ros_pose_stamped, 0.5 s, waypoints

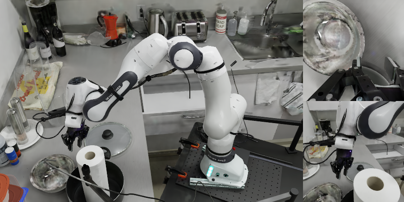R 599 262 143, 8 22 -97, -32 -92 -23, 44. Camera -77 952 1165, 31 -71 -64, -92 -40 0
pose: {position: {x: 0.5995, y: 0.2624, z: 0.1431}, orientation: {x: -0.979, y: 0.168, z: -0.020, w: 0.114}}
gripper: {position: 0.0438}

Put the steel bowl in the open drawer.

pose: {position: {x: 0.6228, y: 0.2878, z: 0.0652}, orientation: {x: -0.976, y: 0.173, z: -0.024, w: 0.129}}
gripper: {position: 0.0442}
